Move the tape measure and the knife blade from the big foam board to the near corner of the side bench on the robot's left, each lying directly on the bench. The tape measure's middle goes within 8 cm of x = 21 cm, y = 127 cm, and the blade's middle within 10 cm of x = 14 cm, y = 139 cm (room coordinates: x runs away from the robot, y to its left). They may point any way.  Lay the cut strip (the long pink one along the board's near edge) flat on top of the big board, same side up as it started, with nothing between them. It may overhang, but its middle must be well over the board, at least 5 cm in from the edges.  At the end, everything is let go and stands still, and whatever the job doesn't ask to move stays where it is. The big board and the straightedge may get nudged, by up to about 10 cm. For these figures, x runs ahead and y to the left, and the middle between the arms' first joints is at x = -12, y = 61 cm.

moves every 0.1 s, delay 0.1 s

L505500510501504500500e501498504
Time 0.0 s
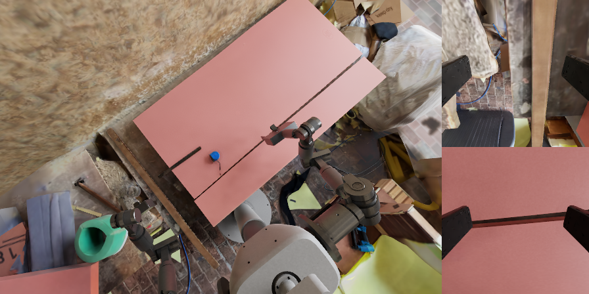C581 R572783315481595523582503557094e623769270 L392785203502600498581499559094e419755156

R498500499 L518499539504515499500e503493516
R498500499 L540498571507529497500e507486530
L564495594510540496500e511479542
L587491603512546496500e516473549
L604487601513549497500e520466553
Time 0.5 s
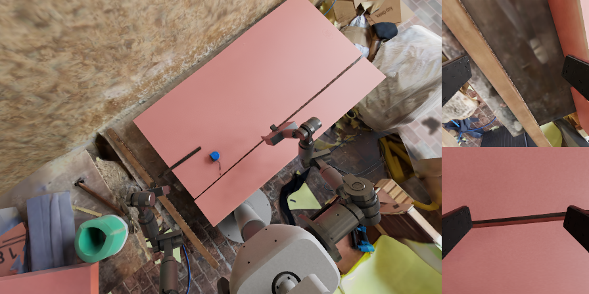C581 R572783315481595523582503557094e623769270 L415786235508599506599491511094e424749169

L613486589512549498500e523461553
L611485572511546500500e525458549
L601487554510540501500e526460542
L583490539508532502500e524464533
L560492526507523502500e519471524
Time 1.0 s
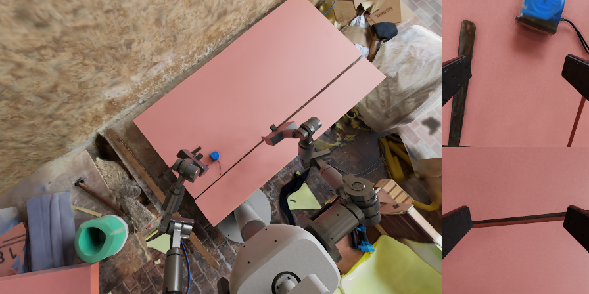C581 R572783315481595523582503557094e623769270 L473781274519597513572495431094e436731193

L533494514504513501500e510483513
L510496506502504500500e503492505
L500497503
L499498502
L499498502
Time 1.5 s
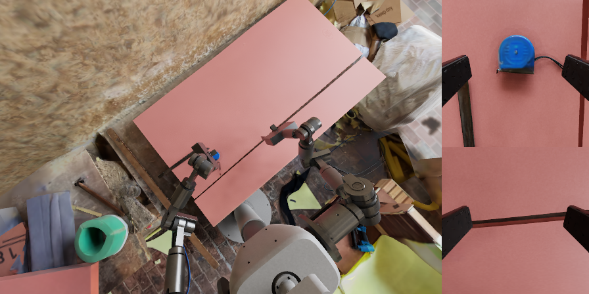C581 R572783315481595523582503557094e623769270 L486779279521597515559500419094e442724199

L499498502
L499498501
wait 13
L505516503e506503500
L513546508500501500500e517512499
L514551506499502500500e519514498
L508525501e510506499
L502504500
hold
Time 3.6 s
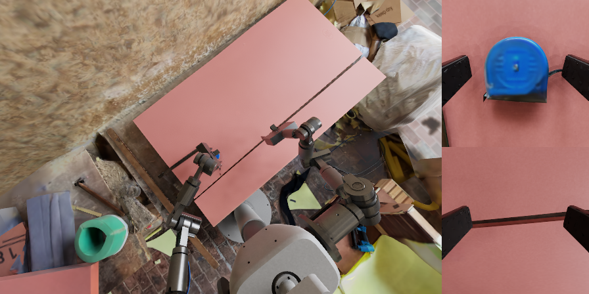C581 R572783315481595523582503557094e623769270 L489795281521597514558499418094e446728198

hold
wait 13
L500500500500500500460
L500500500500500500460
L500500500500500500460
L500500500500500500460
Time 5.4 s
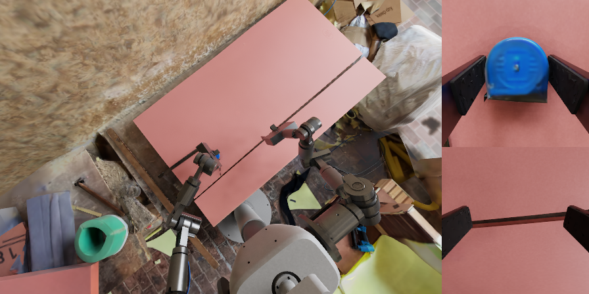C581 R572783315481595523582503557094e623769270 L489795281521597514558499418058e446728198

L500500500500500500460
L500500500500500500460
L500500500500500500460
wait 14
L496489498e497499499
L485462494e491497499
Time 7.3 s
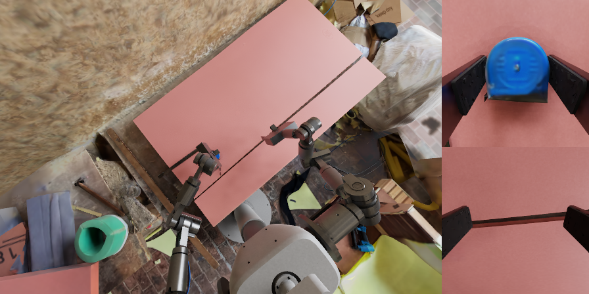C581 R572783315481595523582503557094e623769270 L489794281521597514557499418057e446728198

L476444490500498500490e487495499
L479455491e489496499
L490482496e495498499
L498497499
hold
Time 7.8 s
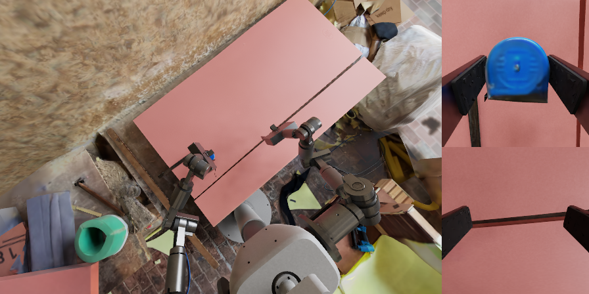C581 R572783315481595523582503557094e623769270 L482775279521597515559500419057e442726198

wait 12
L498499500e499502499
L490497501501498499490e498505496
L479495502503495499490e496511493
L467495501503492499490e495515489
L456495499503489498490e495518487
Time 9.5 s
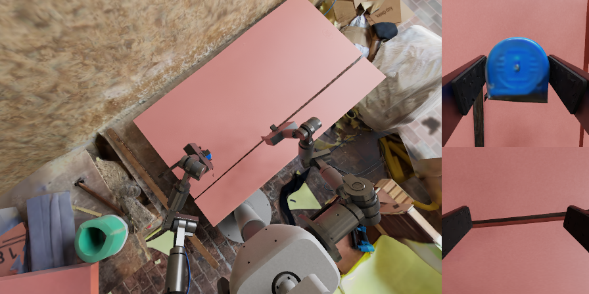C581 R572783315481595523582503557094e623769270 L476773279521596519563501422057e441729196

L443496495503486498490e494521484
L431499488503483498490e494523481
L421504478502480499490e495526478
L413510464500477500490e496527475
L408515449498474499490e497527473
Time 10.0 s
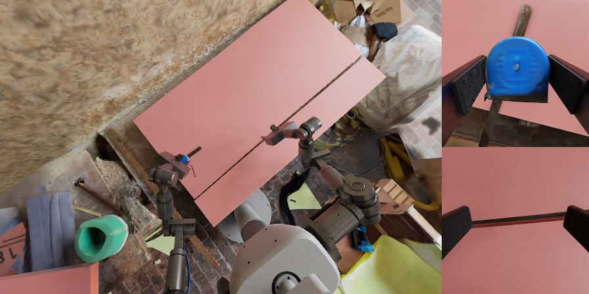C581 R572783315481595523582503557094e623769270 L439773272516594530584503446057e438741186

L407520433497472499490e499527471
L412524416495470500490e501527470
L422527402492468499490e502525470
L435528392491468498490e502523470
L451526386490469498490e504521470
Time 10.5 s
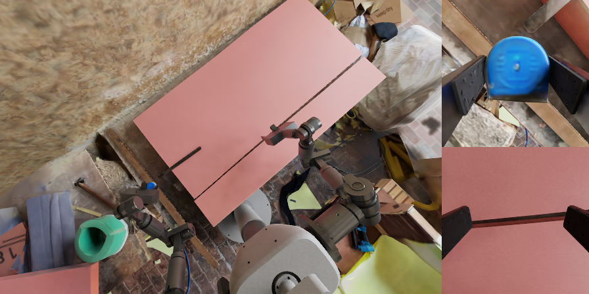C581 R572783315481595523582503557094e623769270 L392784229501597525600499500057e438754170

L467523386490470498490e505519472
L481520390490472498490e506517474
L493516399490474497490e506514477
L502510415492477497490e504511481
L507507432493482498490e504509484
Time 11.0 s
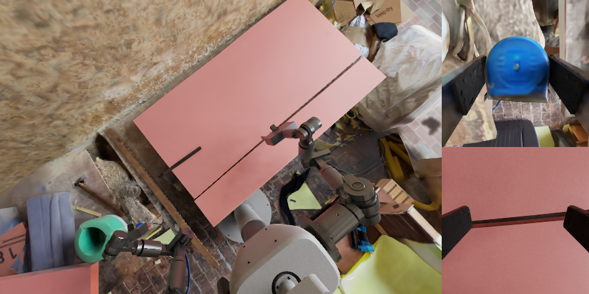C581 R572783315481595523582503557094e623769270 L380795170497600505586500551057e441763157

L508505451495487498490e504506489
L506502473497493499490e502503494
L502500490e501501497
hold
hold
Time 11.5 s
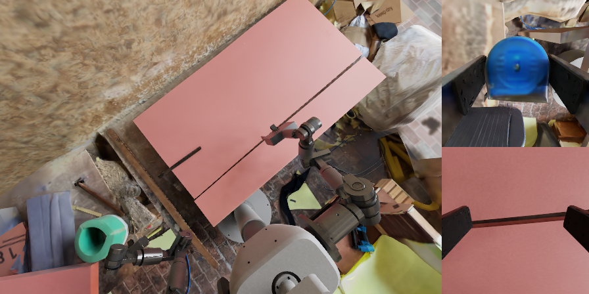C581 R572783315481595523582503557094e623769270 L382797152499600498577502564057e442766152

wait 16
L495505496501500500490e499501497
L481516486504500502490e496504488
L467525475507500504490e494506479
L461527467509499506490e492507475
L463522468508498507490e494506477
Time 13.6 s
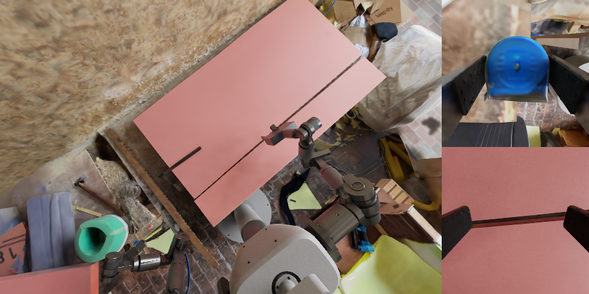C581 R572783315481595523582503557094e623769270 L372804145495600506577500564057e440767147

L476513478505498505490e496503485
L491505491502499502490e499501494
L499501499
hold
hold
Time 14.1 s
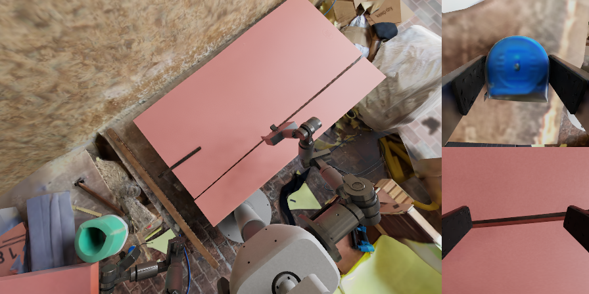C581 R572783315481595523582503557094e623769270 L364809137489599512575500566057e438769141

hold
L500500500500500500533
L500500500500500500533
L500500500500500500522
hold
hold
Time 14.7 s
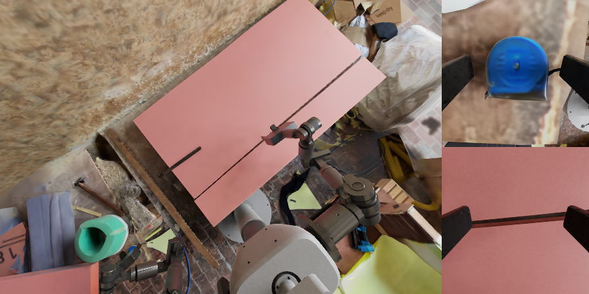C581 R572783315481595523582503557094e623769270 L364809137489599512575500566089e438768142

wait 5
L502496500499501499500e498498505
L509485503495505498500e495492518
L517471506491508497500e493485532
L523461510491508495500e490479540
L526457512492507494500e490476540
L524460512494506495500e492478534
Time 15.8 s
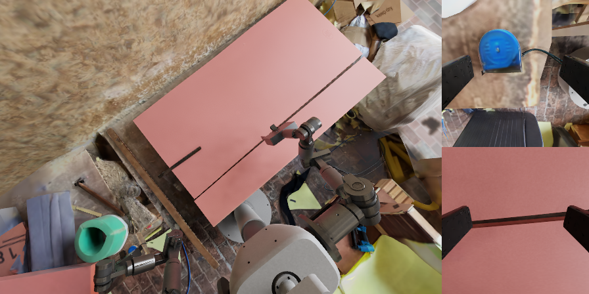C581 R572783315481595523582503557094e623769270 L372795139495600500583504556089e435762153

L516474509497503497500e495485521
L506490504e498494508
L501498501
L500500500
hold
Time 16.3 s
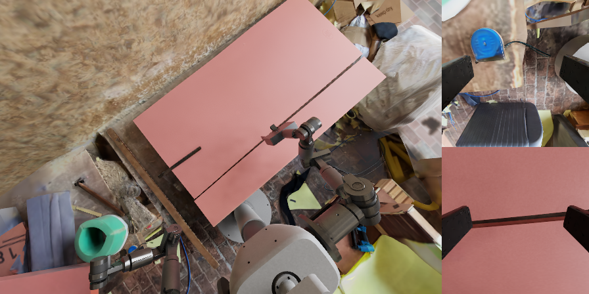C581 R572783315481595523582503557094e623769270 L377786142499600496585503552089e433757162

hold
L498500504501502500500e499499501
L493499518501506500500e499497504
L488498536501512500500e499495508
L484497553502518501500e499492512
L485495569502521502500e499490515
L489493584502525502500e499487518
